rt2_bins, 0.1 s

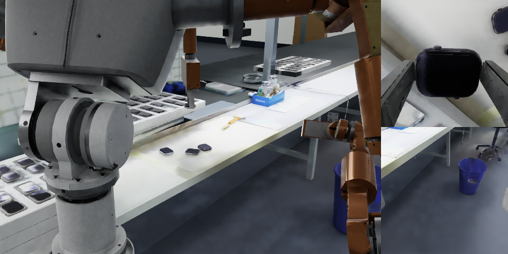R 420 -459 100, 93 -1 -37, -2 -100 -4, 84. L 518 -16 132, -1 -2 -100, -93 -37 2, 45. Camera -713 -335 500, 91 24 -34, 25 -97 0

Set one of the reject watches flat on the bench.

0 128 128 128 128 128 128 1 128 125 115 127 126 97 152
